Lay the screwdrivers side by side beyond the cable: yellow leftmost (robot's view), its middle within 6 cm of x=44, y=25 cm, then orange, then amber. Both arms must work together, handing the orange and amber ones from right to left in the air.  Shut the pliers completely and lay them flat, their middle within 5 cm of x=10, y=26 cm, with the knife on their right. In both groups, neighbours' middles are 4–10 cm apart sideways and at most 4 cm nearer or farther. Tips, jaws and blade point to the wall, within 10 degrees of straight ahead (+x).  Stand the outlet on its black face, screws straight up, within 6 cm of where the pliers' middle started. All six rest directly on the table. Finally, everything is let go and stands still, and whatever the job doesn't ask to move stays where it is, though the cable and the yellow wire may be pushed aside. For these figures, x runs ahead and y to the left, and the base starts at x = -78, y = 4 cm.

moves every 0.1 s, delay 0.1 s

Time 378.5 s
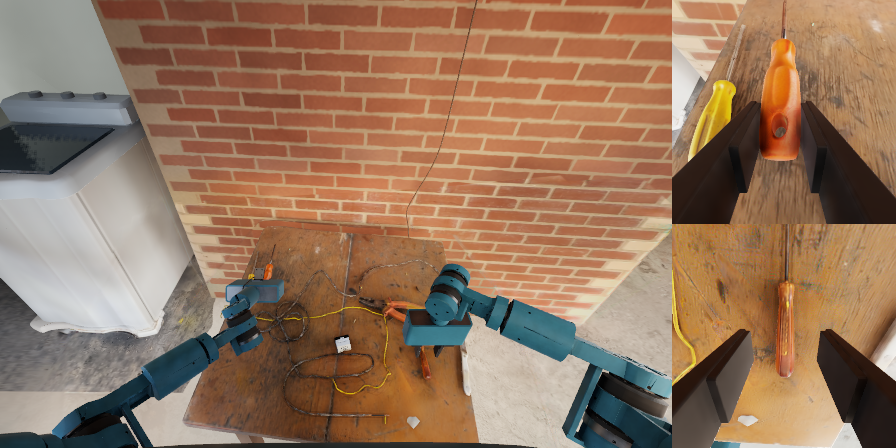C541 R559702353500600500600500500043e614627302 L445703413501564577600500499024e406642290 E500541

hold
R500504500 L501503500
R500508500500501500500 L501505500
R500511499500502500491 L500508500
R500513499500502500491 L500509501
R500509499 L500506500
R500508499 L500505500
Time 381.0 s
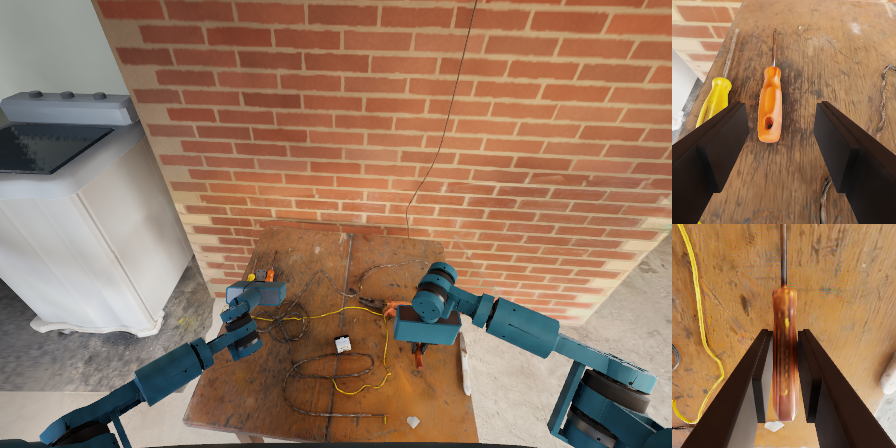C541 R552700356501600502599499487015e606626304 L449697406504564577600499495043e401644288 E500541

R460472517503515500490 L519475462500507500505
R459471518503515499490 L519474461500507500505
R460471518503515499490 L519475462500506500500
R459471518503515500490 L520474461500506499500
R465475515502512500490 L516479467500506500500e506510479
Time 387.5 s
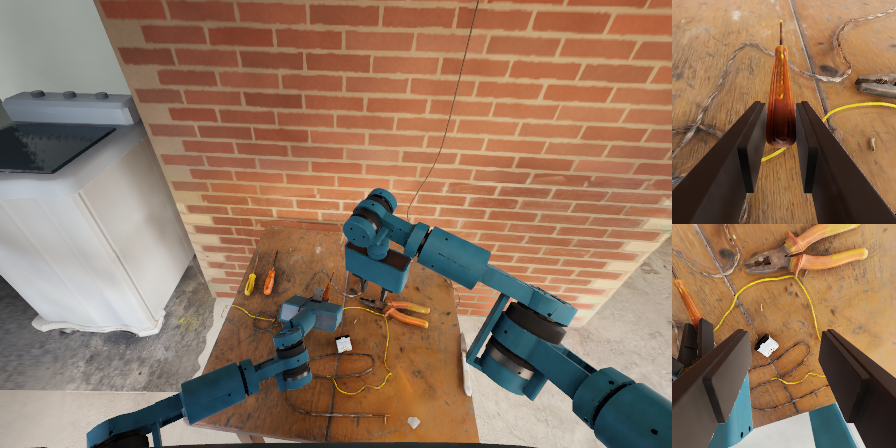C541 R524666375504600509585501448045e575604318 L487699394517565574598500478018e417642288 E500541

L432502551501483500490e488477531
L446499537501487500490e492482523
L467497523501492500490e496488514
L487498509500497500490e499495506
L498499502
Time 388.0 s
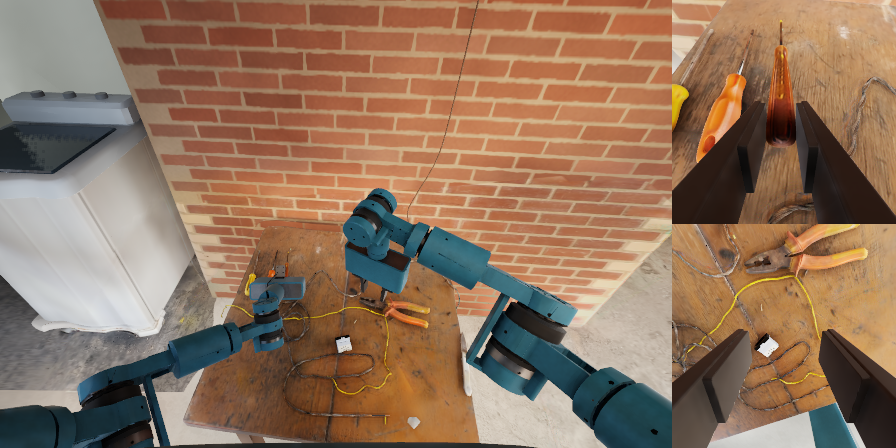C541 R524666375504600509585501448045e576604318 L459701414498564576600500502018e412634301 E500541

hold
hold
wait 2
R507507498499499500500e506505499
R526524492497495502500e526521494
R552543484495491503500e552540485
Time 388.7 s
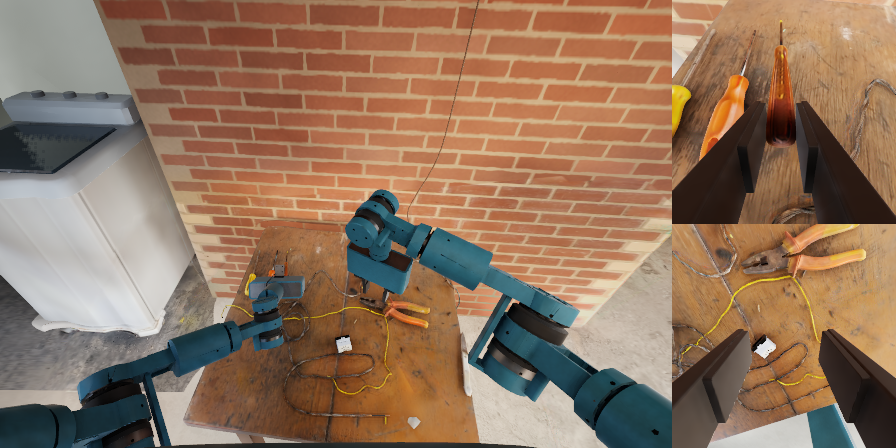C541 R527669374503600508587501450045e580607316 L459701414498565576600500503018e412633301 E500541

R574555474495489503500e570550472
R589558463496488502500e581552458
R594553454497488501500e583545448
R590542451498489500500e577534444
R573528458499491498500e559521452
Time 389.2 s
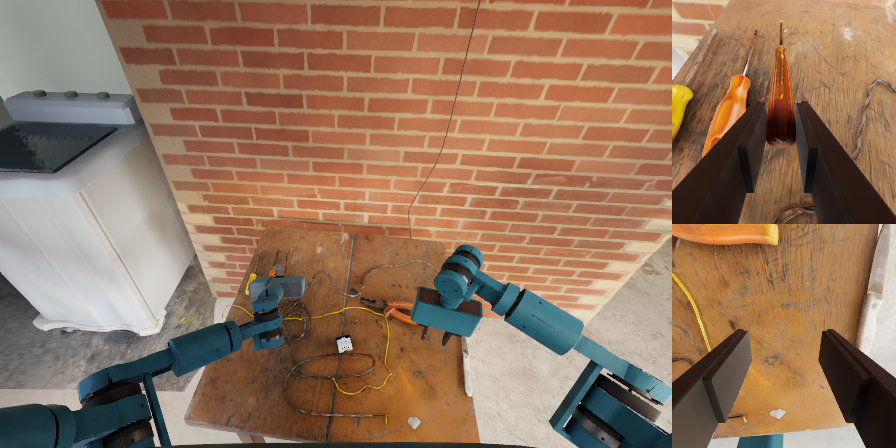C541 R568695356498600501596502471045e614629300 L459701414498565576600500503018e412633301 E500541

R547515473500495498500e537510469
R519506488e514503487
R504501497
hold
hold
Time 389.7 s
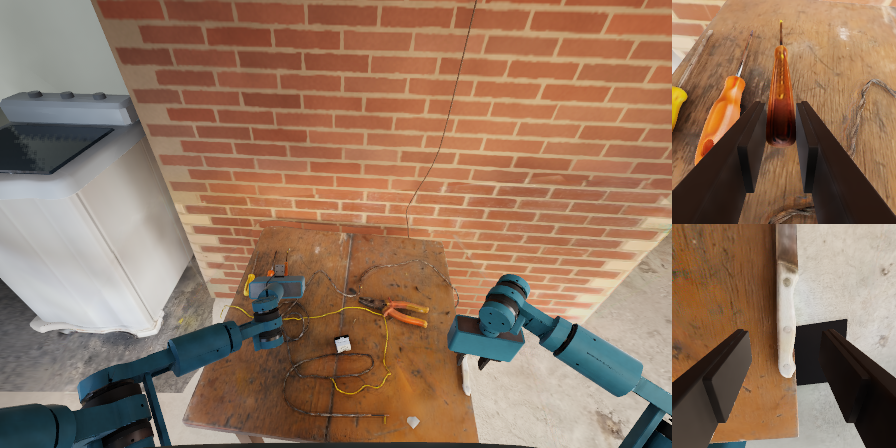C541 R585701346500600501598500478045e630634287 L459701414498565576600500503018e412633301 E500541

hold
R500504501 L500504500
R500509501 L500507500
R500512500500501500496 L500509500
R500513500 L500511500
R500508500 L500507500e507502496
R500509500 L500508500e508502497
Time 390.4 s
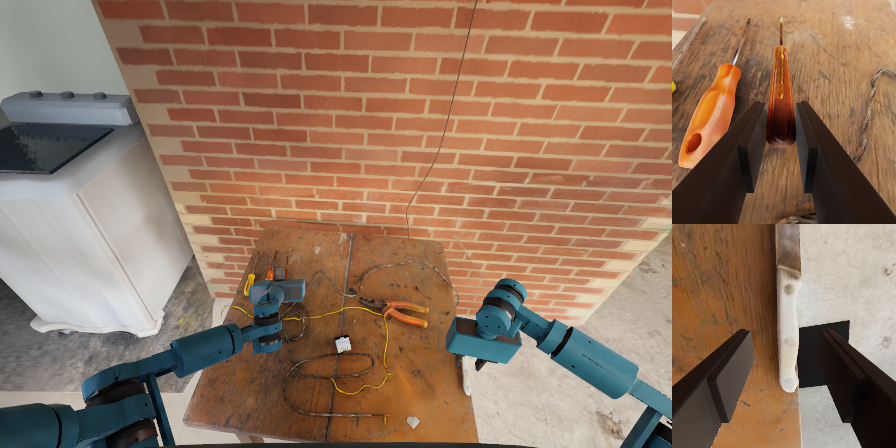C541 R585705347500600501597501477042e629635286 L459705415498565576600500503018e414633301 E500541

R500512500 L500511499
R500512499 L500511499
R500511499 L500510500
R500509500 L500507500
R500506500 L500505500
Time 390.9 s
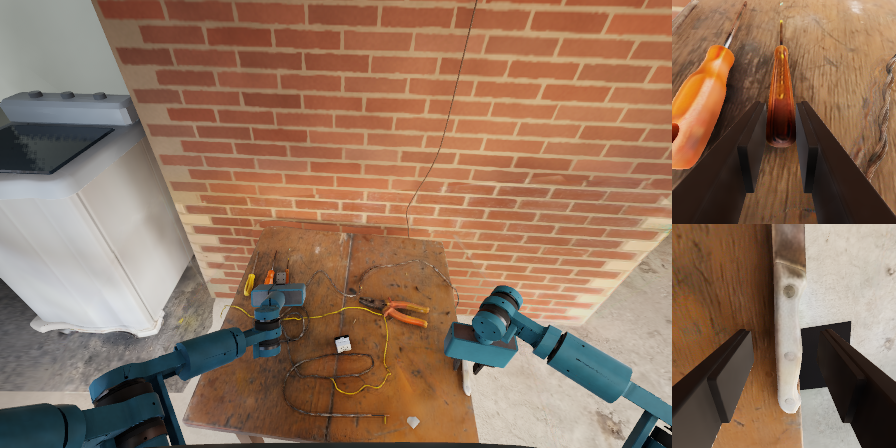C541 R585711347500600501597501477042e628636285 L459710415498565576600500503018e417632301 E500541

R499502500499500500460 L500502500500500500521
R499500500500500500460 L500500500500500500521
R499500500500500500471 L500500500500500500514
R500501499500500500484
R500500500500500500484
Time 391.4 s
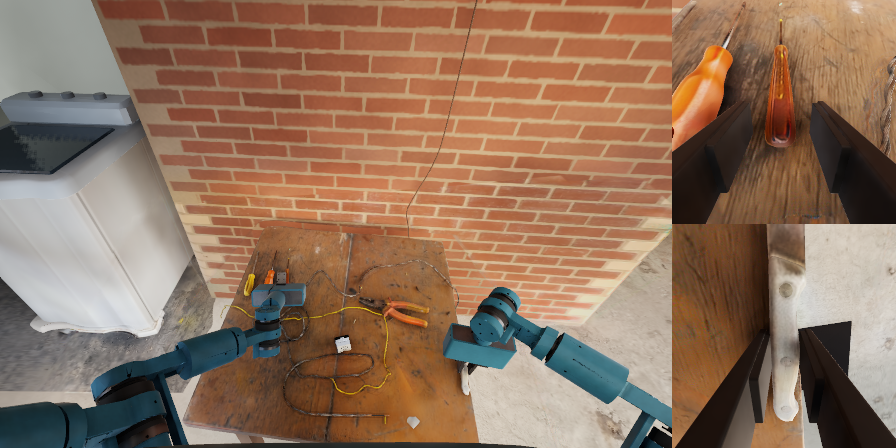C541 R585712347500600501597500477017e628636285 L459710415498564577600500502038e418632301 E500541

R501500499500500500484
R500490501 L499491499
R500480501 L500481499
R500471500 L500472494500500500509
R500464501 L500465490500500500509
R500462502 L500464484500500499519
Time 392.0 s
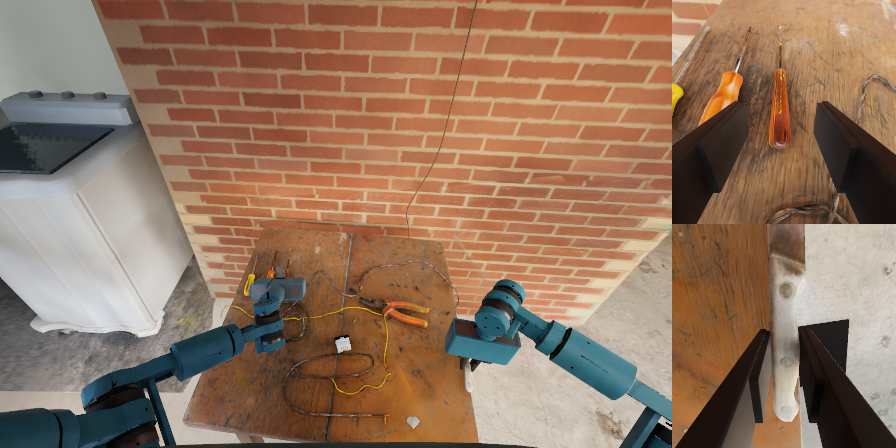C541 R584703346500600500597500478017e629635287 L460700413498564576600500502045e413635299 E500541

R500463501 L500463481500500499516
R500468501 L500470482500500500515
R500474502 L501475486501500500509
R500486501 L501487492e501506492
R500496501 L501498498e504504495
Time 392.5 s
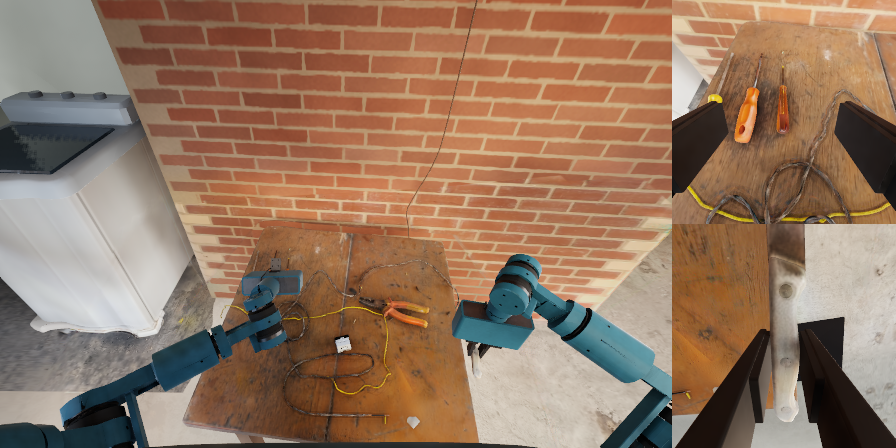C541 R584687347500600501597500478017e631631291 L459684405498564577600500503072e407639295 E500541

hold
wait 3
B501505506
B502509511
B502514516
B503517519
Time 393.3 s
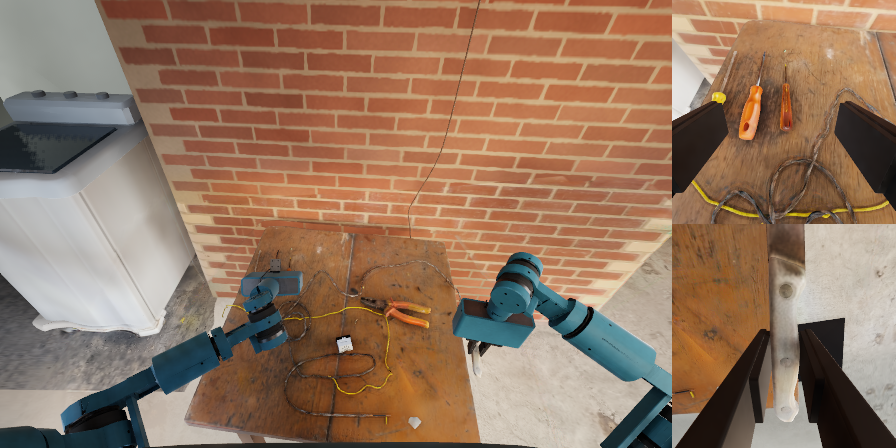C541 R584687347500600501598500478017e630631292 L458684405498564577600500503072e406640293 E500541

B503519520
B504519520
B504519520
B504518520
B504518520
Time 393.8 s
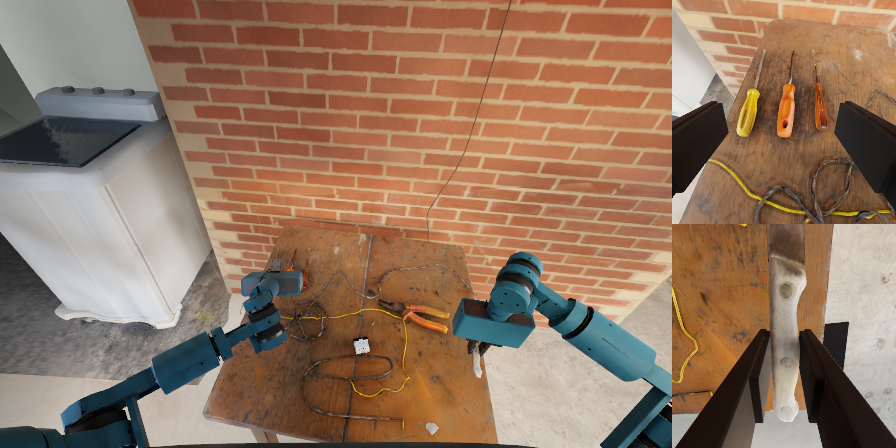C541 R583688344500600501598500479017e630632289 L457685401497564577600500504072e406641289 E500541

B504518521
B504518521
B504519520
B504519521
B504519520
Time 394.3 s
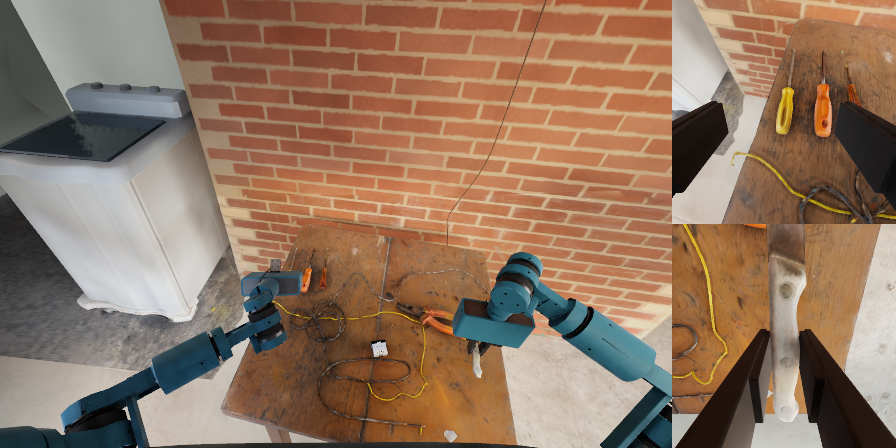C541 R584688345500600501597500478017e631633289 L459686403498564577600500503072e407642292 E500541

B503518520
B503518520
B503518521
B503518521
B503518521
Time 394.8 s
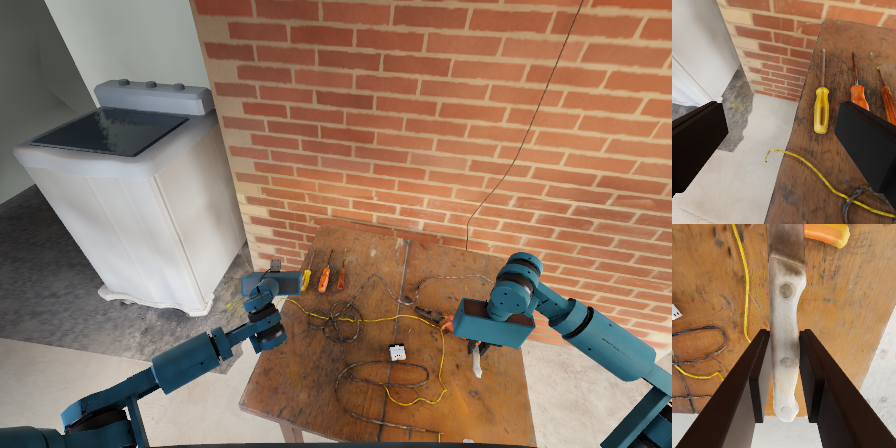C540 R586684348500600501598500479017e633629293 L460682404497564577600500504072e409638293 E500541

B503518521
B503519520
B503519520
B503519520
B503519520
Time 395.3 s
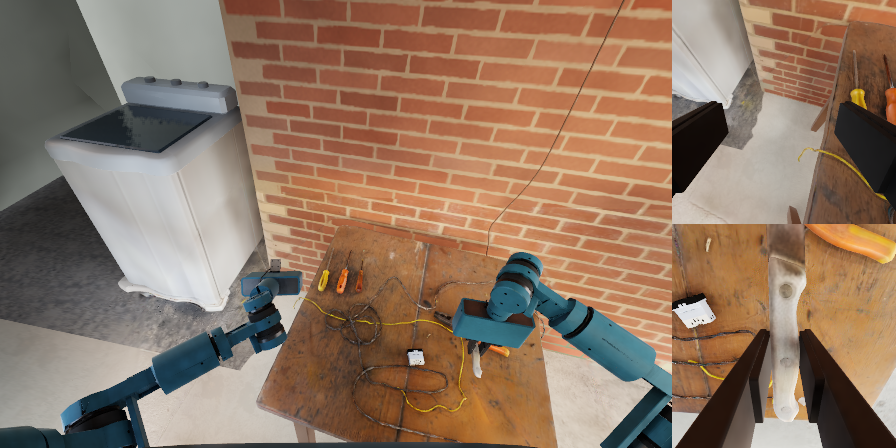C541 R582685347500600501598500478017e629629291 L457682404498564577600500503072e405638293 E500541

B502518520
B502518521
B502518521
B501519521
B501519520
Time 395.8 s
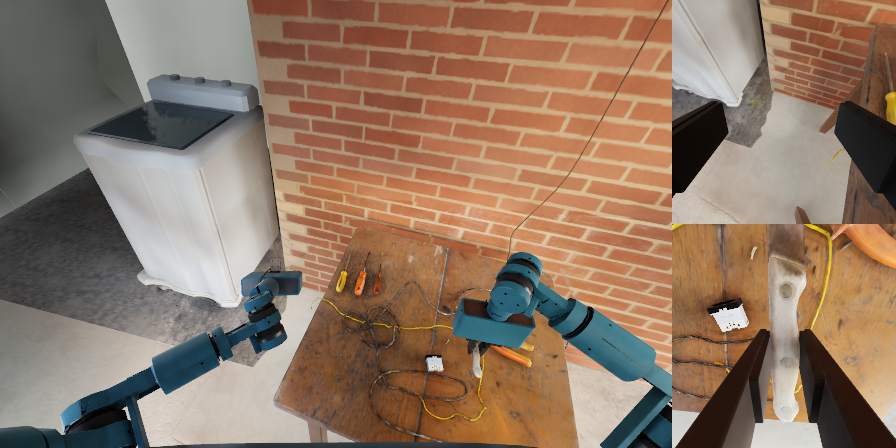C541 R582685347500600501598500480017e630630292 L456683402496564577600500505072e406639290 E500541

B501519520
B501519520
B501519520
B501519521
B501519521
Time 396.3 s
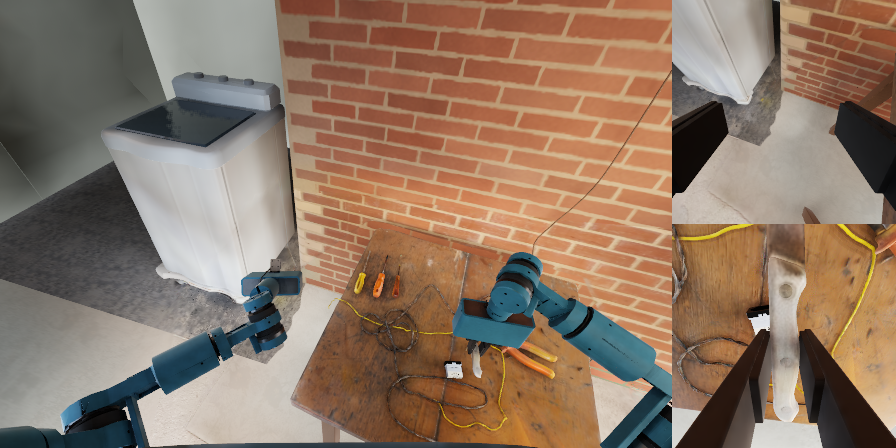C541 R582688350500600501598500478017e628632295 L456685407497564577600500504072e405641295 E500541

B502519521
B502519520
B502519520
B501519520
B500514515
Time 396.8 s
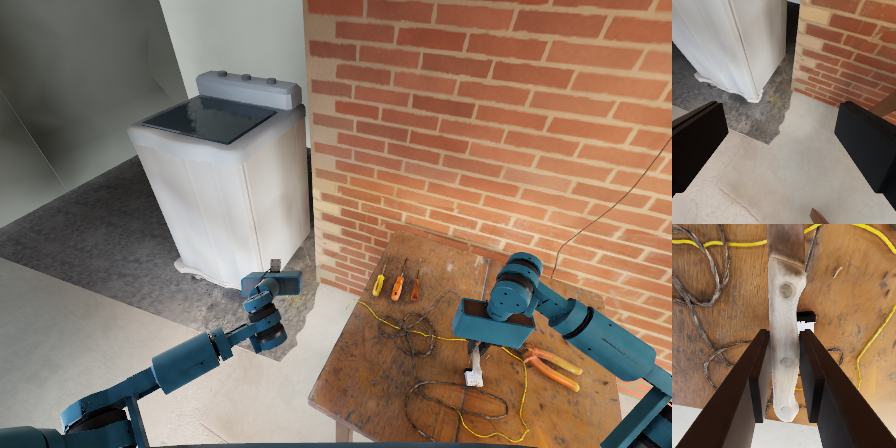C541 R579687347500600501597500477017e626631290 L454684405498564577600500503072e402640294 E500541

B500509510
B499504505
hold
hold
hold
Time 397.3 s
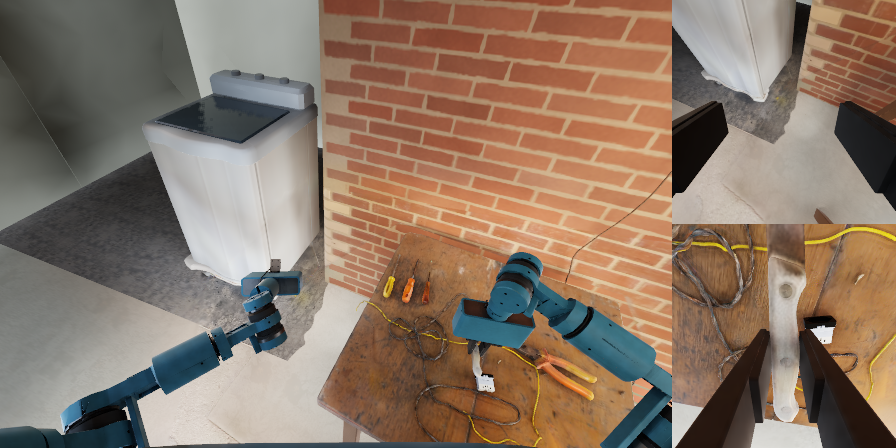C541 R588688344500600501597500477017e633633288 L463686402498564577600500503072e410642291 E500541

hold
R488506499499501500490e491502503
R457520496498504500490e470507507
R422533490498506500490e446512509
R402536484499506500490e431512507
R397532479500506500490e426509504
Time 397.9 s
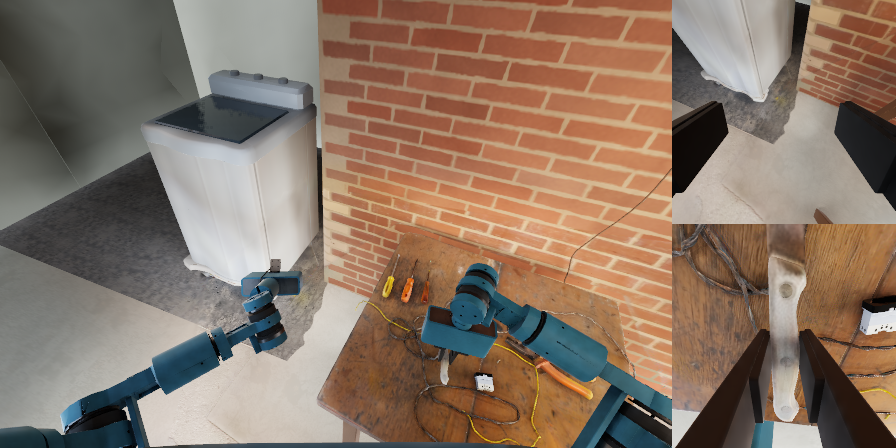C541 R565698342500600499595500469017e619635291 L463686402498564577600500503072e410642291 E500541

R413522478501505500490e437504500
R443512484e459501498
R477504493e484500499
R496501499
hold
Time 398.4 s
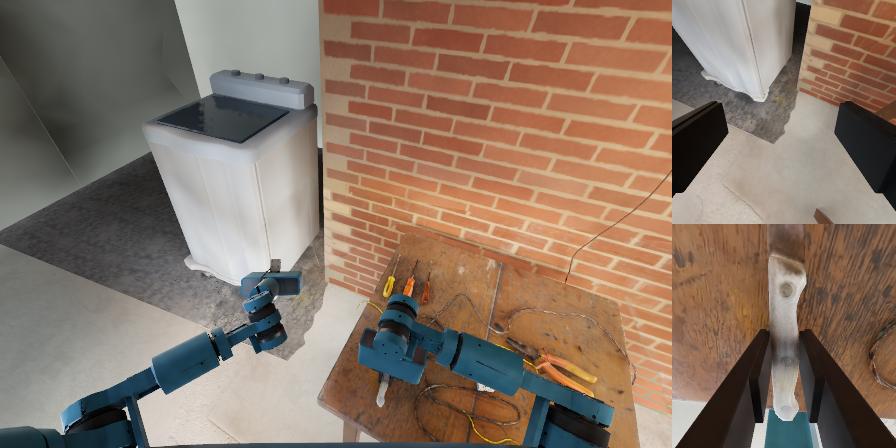C541 R534706334500600500593500464017e596637291 L463686402498564577600500503072e410642291 E500541

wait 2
R500503500
R501507500
R501510499
R502512498501501500490
R502511499
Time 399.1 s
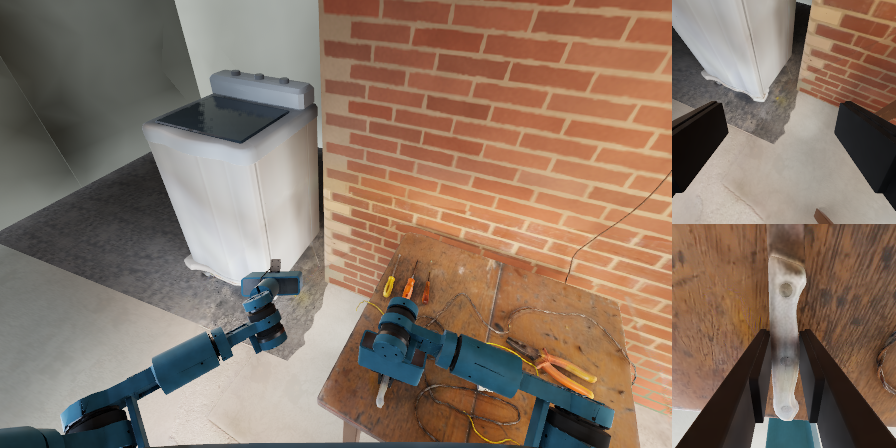C541 R535709334499600500593501463017e596638291 L463686402498564577600500503072e410642291 E500541

R501511498
R501508499
R501505500
R500503500500500500521
R500501499500499500521
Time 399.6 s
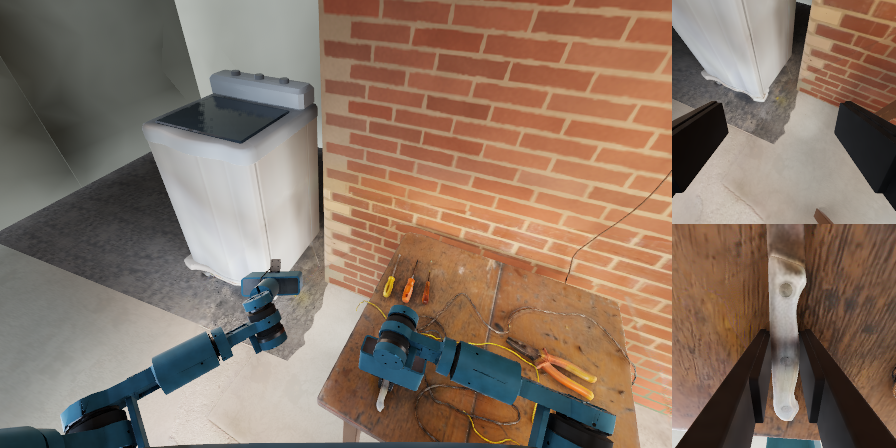C541 R535714334499600501593501462020e596639289 L463686402498564577600500503072e410642291 E500541

R500500500500499500514
hold
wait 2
R501490500
R501479501500501500500
R508474504499506500509
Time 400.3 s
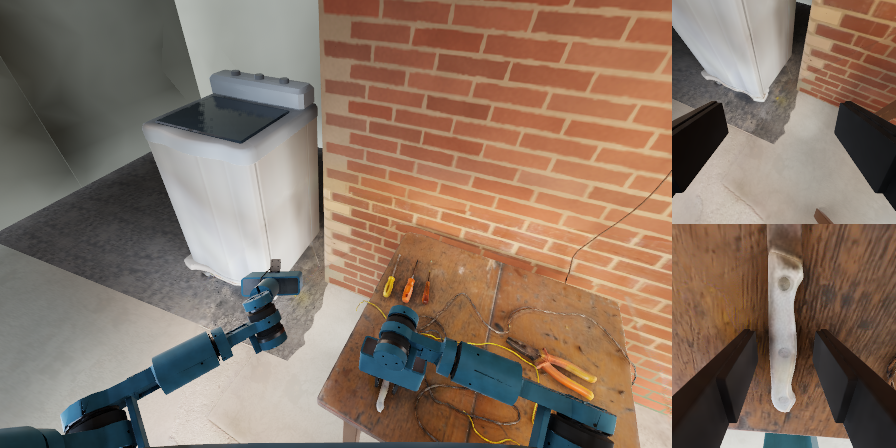C541 R535712333500600501593501463037e597639289 L463686402498564577600500503072e410642291 E500541

R515472507499509501509
R522475510500513501517
R527478511499515501514
R524482510499513501514e519495506
R520485509500511501508
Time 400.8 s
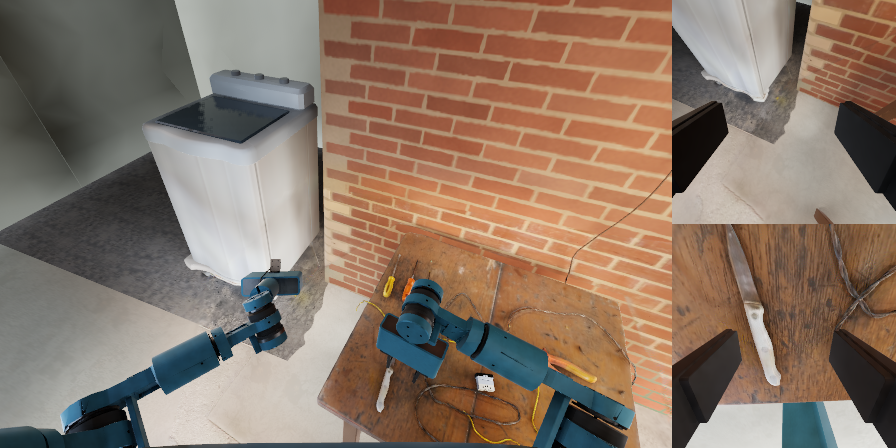C541 R545699337498600499583501444062e603638291 L463686402498564577600500503072e410642291 E500541

R511492505500505500500
R503498501
hold
hold
R506501503500504500500e503501499
R523504510499514501500e512503495
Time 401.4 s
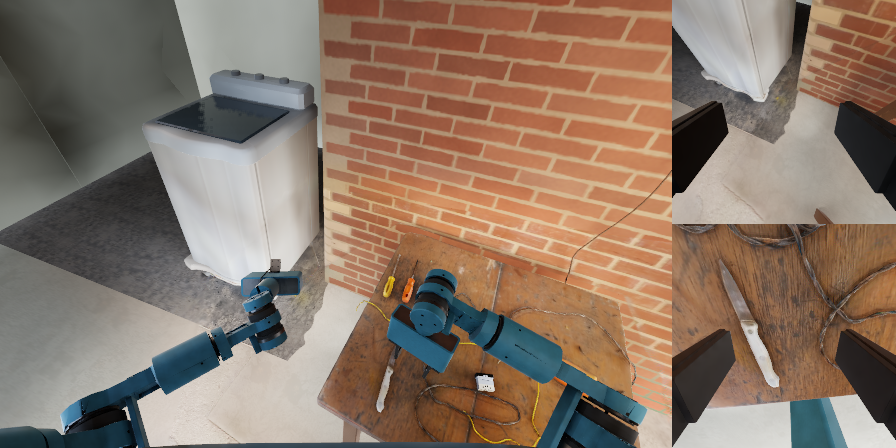C541 R550696339498600499578501438068e608637292 L463686402498564577600500503072e410642291 E500541

R546507517498527503500e525506489
R569511521498538503500e535508482
R589513521498545502500e542508477
R605513516498550502500e546507473
R613511508499551501500e546505470
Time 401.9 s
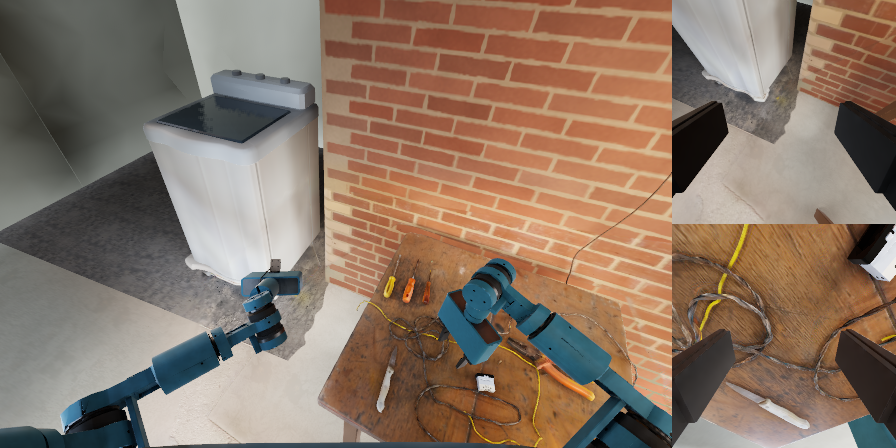C541 R583700349492600500525502403068e622639285 L463686402498564577600500503072e410642291 E500541

R615508500499549500500e543503469
R609505493499545500500e538500471
R597502488500540500500e533499473
R572500487500529500500e524498479
R544500490500517500500e515498487
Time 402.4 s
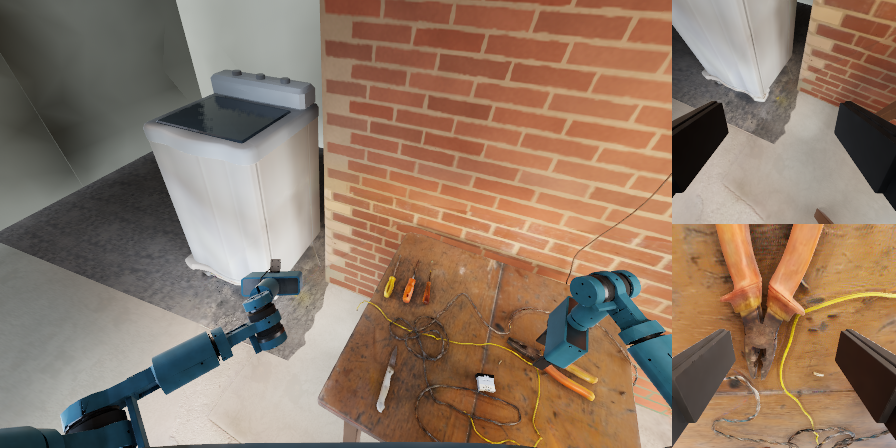C541 R639702348493600506444501417068e642640270 L463686402498564577600500503072e410642291 E500541

R517500496500507500500e506499494
R503499499
hold
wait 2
R499505501
R498509502
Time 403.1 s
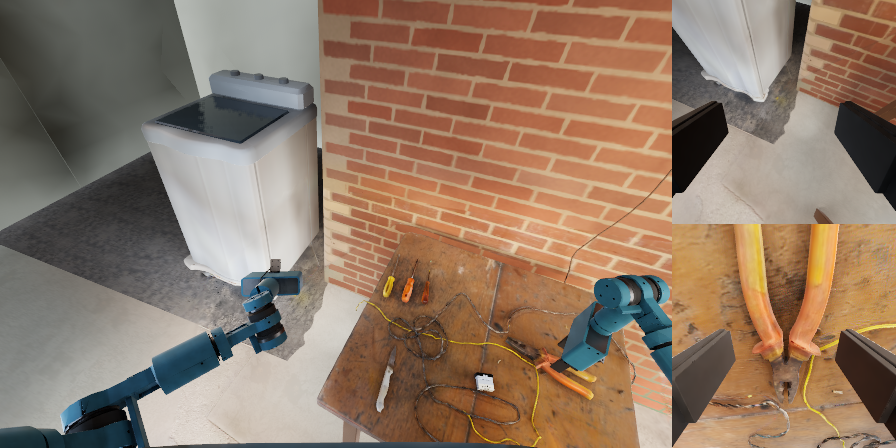C541 R647702346493600507435501424068e646640268 L463686402498564577600500503072e410642291 E500541

R498511501
R498512502
R498509501
R499509500
R499512501
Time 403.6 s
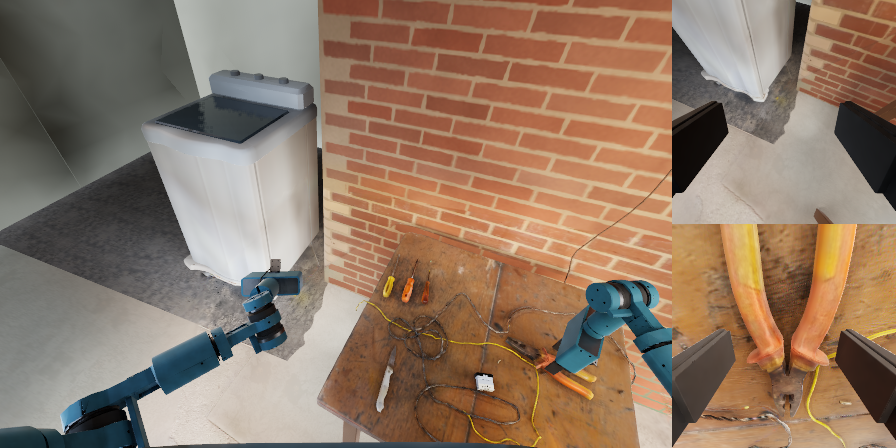C541 R646708347493600507435501424068e644641268 L463686402498564577600500503072e410642291 E500541

R499512500
R500511499
R500508499
R500505500
R500503500500500500460
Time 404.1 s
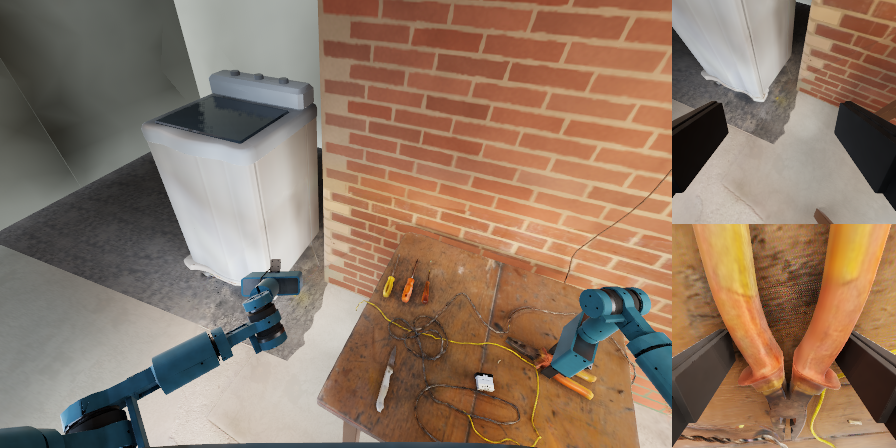C541 R646713347493600507435501424068e643641268 L463686402498564577600500503072e410642291 E500541

R500501500500500500460
R500500500500500500460
R500500500500500500460
R499500500500500500460
R499500500500500500460
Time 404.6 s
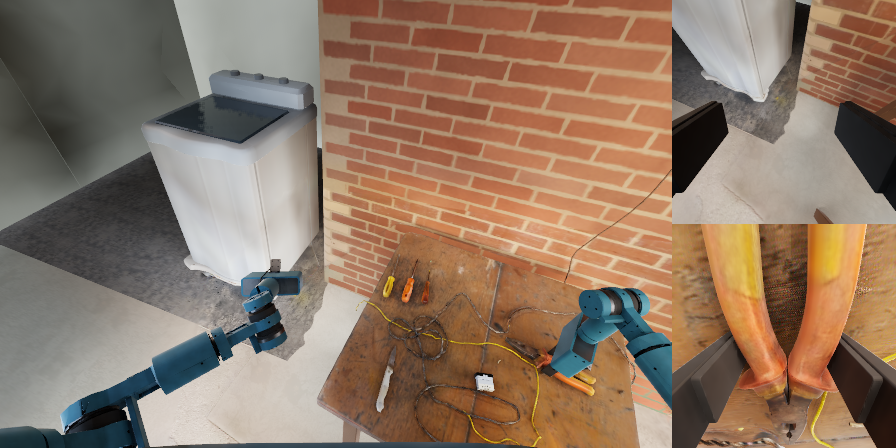C541 R646713347493600507435501424052e643641268 L463686402498564577600500503072e410642291 E500541

R499488500
R497476500
R484471503500504500490
R473468504499508500490
R462469505498509500490
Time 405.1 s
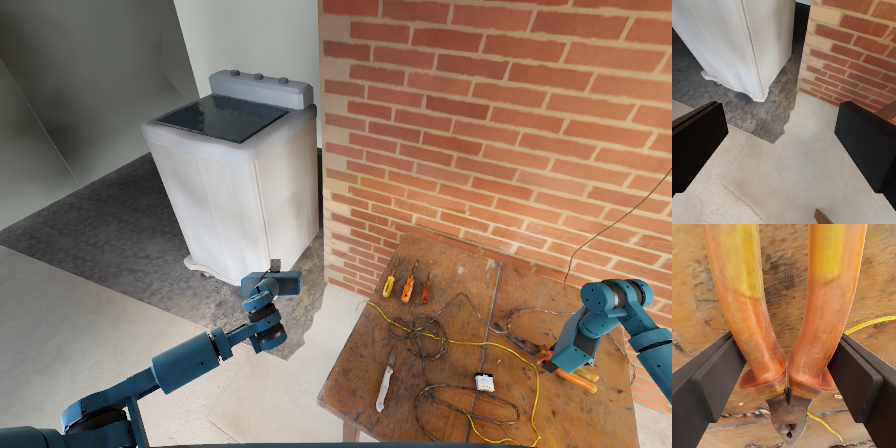C541 R641704346494600505431500427052e642641269 L463686402498564577600500503072e410642291 E500541

R458472505498510500490
R455472506499510500490
R455471506499509500490
R456472506498509501490
R455470506498510501490
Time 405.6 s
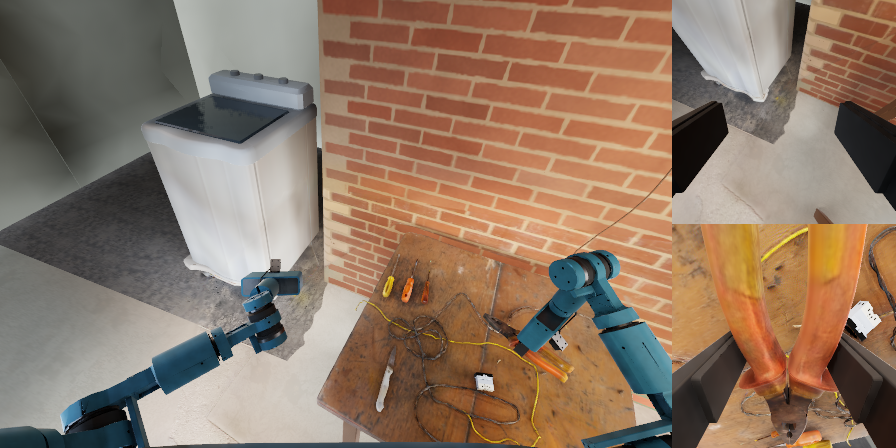C541 R619689348494600502418497442052e629642278 L463686402498564577600500503072e410642291 E500541

R454470506499510501490
R454471506499510500490
R455472506498510500490
R454471506498510501490
R461474505499508501490
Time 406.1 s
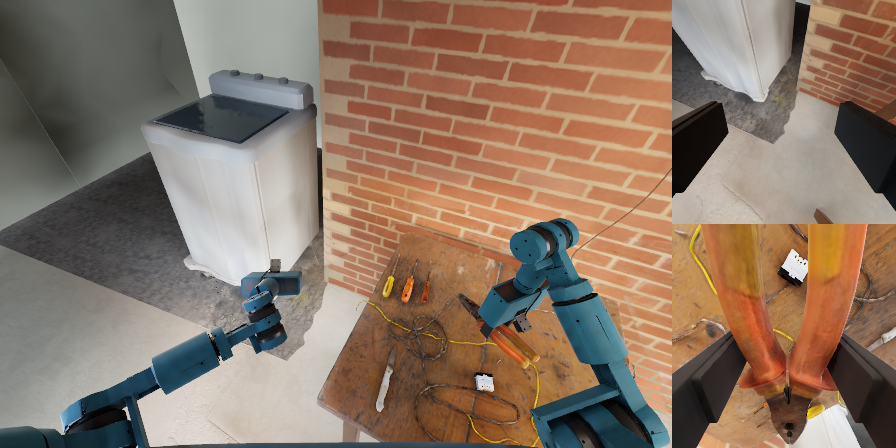C541 R595674351494600499408494461052e611639290 L463686402498564577600500503072e410642291 E500541

R467478505499507500490
R483489503499504500490
R495497501
hold
hold
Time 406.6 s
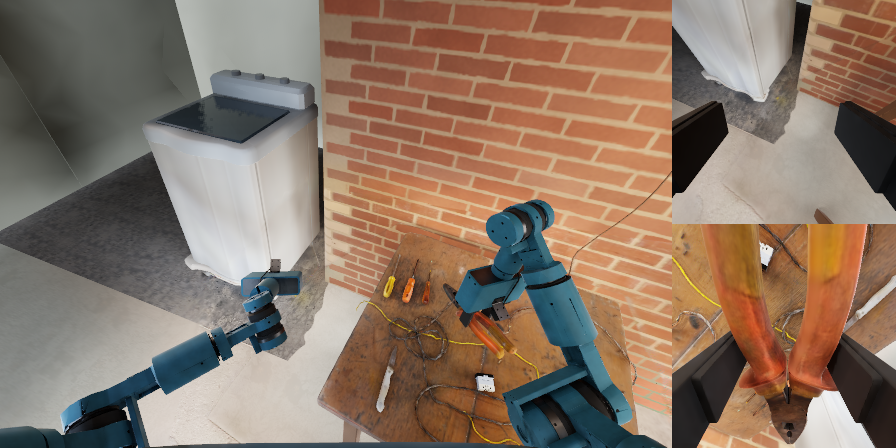C541 R584667352493600498405493468052e601636295 L463686402498564577600500503072e410642291 E500541

hold
R498500501e500500500
R492502503501501499490e499499501
R483504506502503499490e498498502
R475506509502504499490e496496503
R468508509502504498490e494495505
R462510508502505498490e492494505
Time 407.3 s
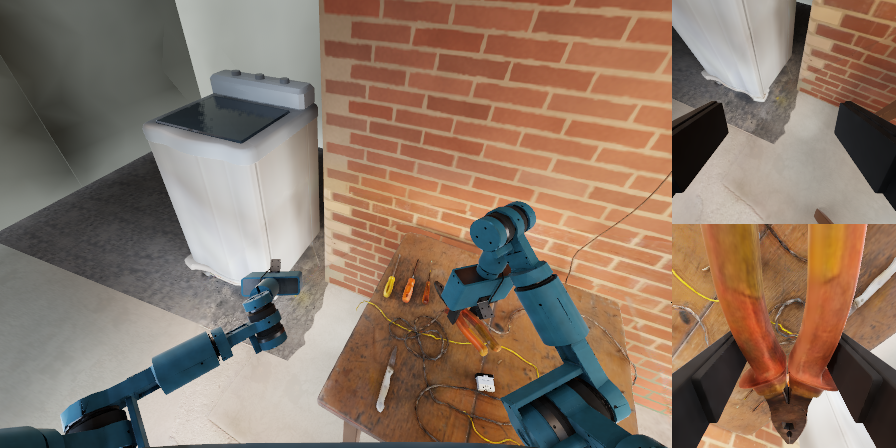C541 R576669355495600501404496473052e600635296 L463686402498564577600500503072e410642291 E500541

R458513507502507498490e491493506
R453516504502508499490e490493506
R452520500502509499490e490493506
R452523497502510499490e489492506
R454526494501510499490e487492506
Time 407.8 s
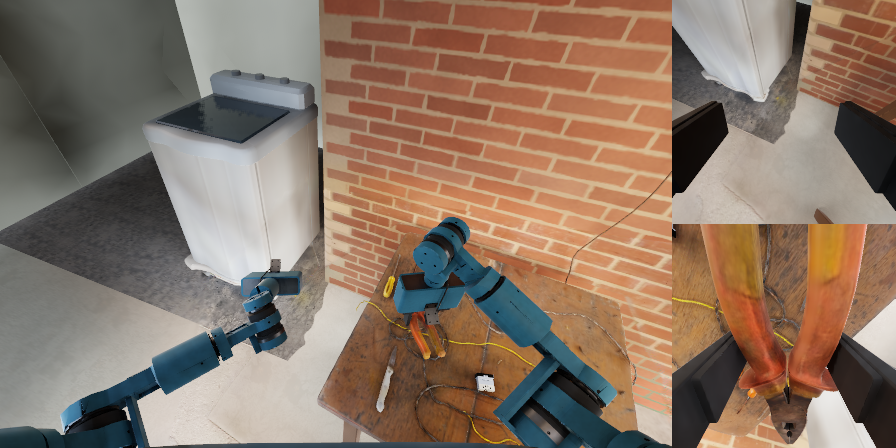C541 R551678357497600506401498489052e596631299 L463686402498564577600500503072e410642291 E500541

R458528491501510498490e486492505
R461529489501512498490e486492505
R466529487501512499490e487493504
R473529488501512499490e489494503
R479528488500512499490e489495502
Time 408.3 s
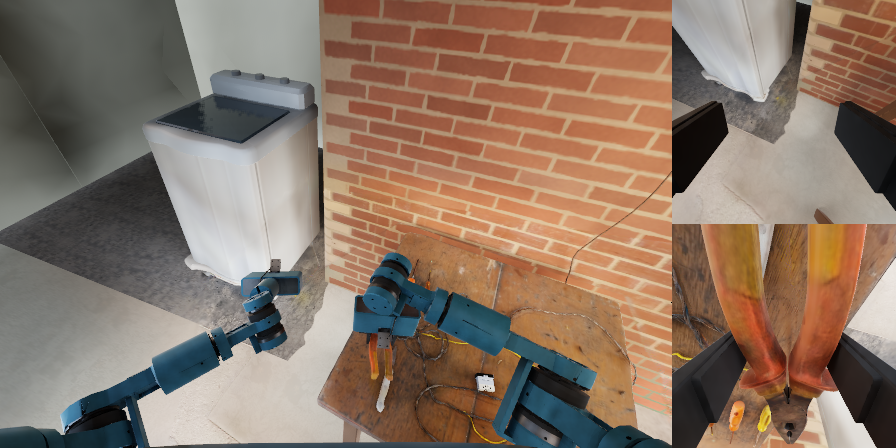C541 R530694352500600508401499512052e589628301 L463686402498564577600500503072e410642291 E500541

R483526490500510499490e490495502
R487522491501509499490e491496501
R491517493501508499490e493497501
R494513495501506499490e495498501
R497507497501503499490e497499500
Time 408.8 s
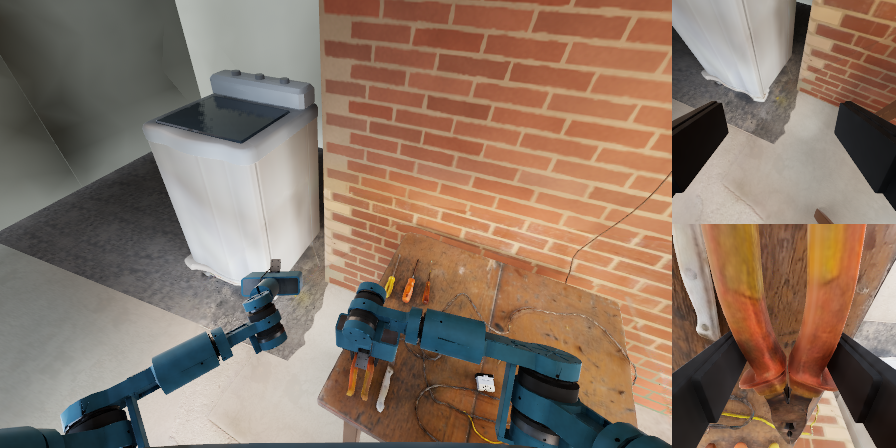C541 R522706347503600508405500530052e584626302 L463686402498564577600500503072e410642291 E500541

R499502499e500500500
hold
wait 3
R500503500
R500506500
R501509499
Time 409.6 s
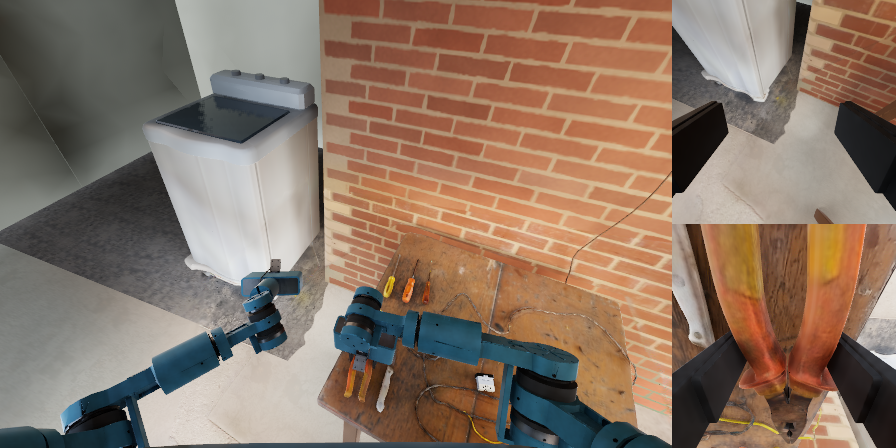C541 R521707347503600509405500532052e583625302 L463686402498564577600500503072e410642291 E500541

R501511499
R500510500
R500509500e500498502
R500507499e502497503
R501504499
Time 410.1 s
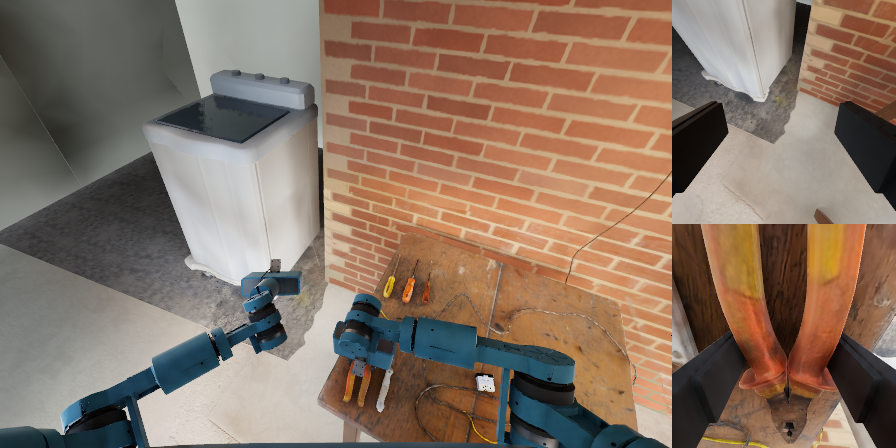C541 R521713346503600509405500532052e582626302 L463686402498564577600500503072e410642291 E500541

R501502501500500500521
R500500500500500500521
R500500500500500500516
hold
hold
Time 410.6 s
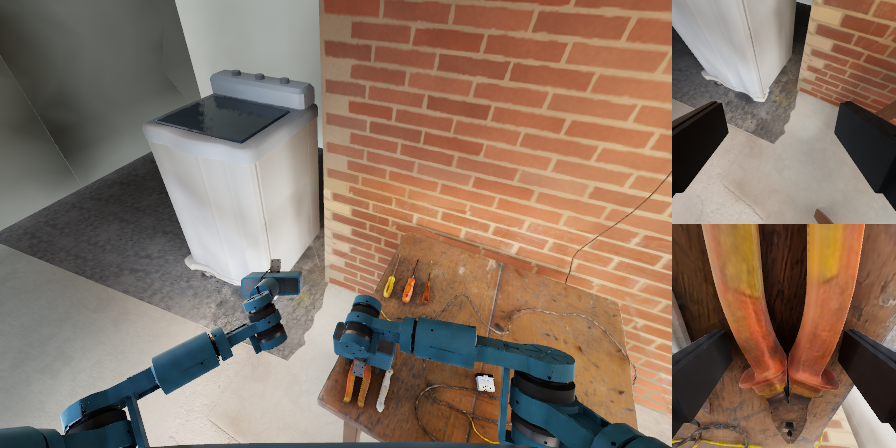C541 R521713347503600509405500532072e583625302 L463686402498564577600500503072e410642291 E500541

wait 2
R502488500
R503477500
R515471501501499500500
R526468500503499500500
R536471501504499500500
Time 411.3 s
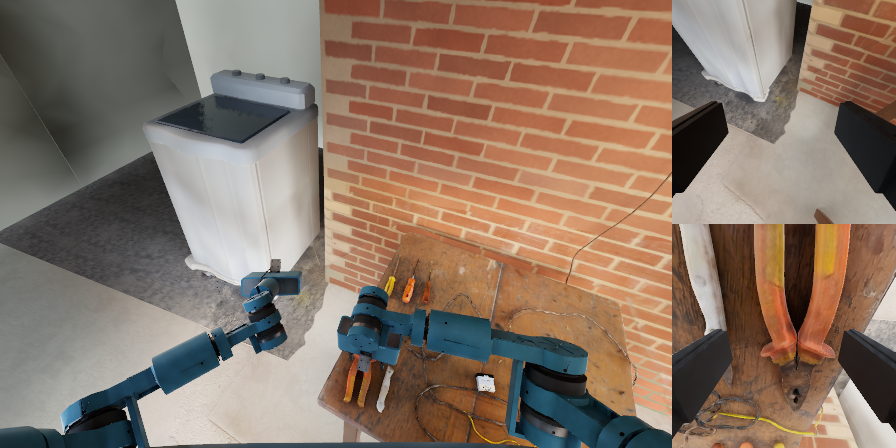C541 R525704346503599510405500530072e590624304 L463686402498564577600500503072e410642291 E500541

R541472500504497500500
R538477500503498500500
R532481501503499500500
R516490500
R505498500
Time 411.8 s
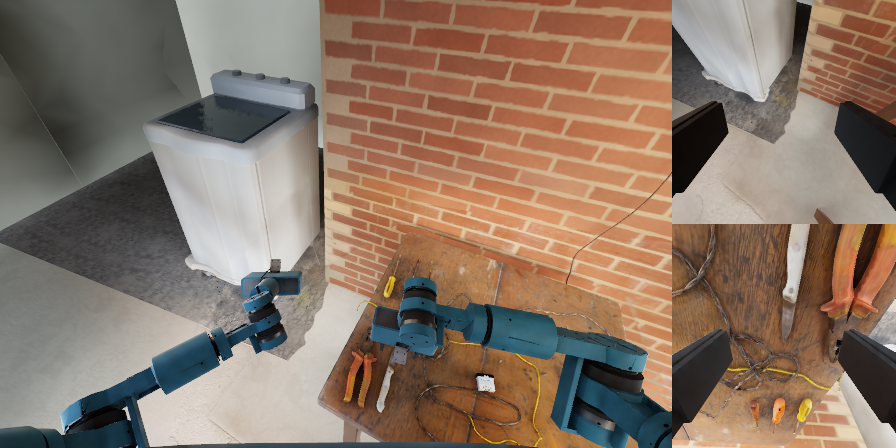C541 R543691346503599516404498527072e609624305 L463686402498564577600500503072e410642291 E500541

hold
hold
R507504500501500501500e507504495
R525514498503499501500e526514482
R550525494506498501500e548524464
R571529487508497500500e565528447
